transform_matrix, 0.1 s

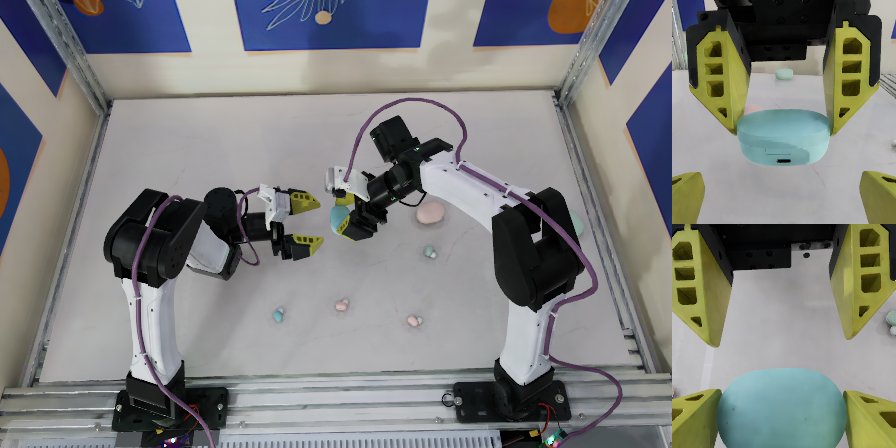R 328 -9 121, -6 71 -70, 100 2 -6, 60. L 324 39 108, 7 -100 -2, -100 -7 3, 75. Camera -179 -1 959, 51 0 -86, -2 -100 -2
right matrix: 0.026 0.998 -0.057 0.328 0.703 0.022 0.711 -0.009 0.711 -0.059 -0.701 0.121; gripper: 0.060
left matrix: 0.035 -0.997 0.069 0.324 -0.020 -0.070 -0.997 0.039 0.999 0.034 -0.023 0.108; gripper: 0.075

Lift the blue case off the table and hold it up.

right matrix: 0.022 0.998 -0.054 0.330 0.698 0.023 0.715 -0.008 0.715 -0.053 -0.697 0.122; gripper: 0.055
